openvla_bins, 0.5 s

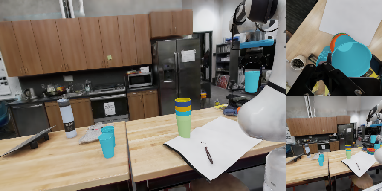R 630 -129 841, 8 97 21, -77 -8 64, 74. Camera 479, -10 -97 -24

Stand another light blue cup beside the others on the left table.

30 156 97 124 86 118 98
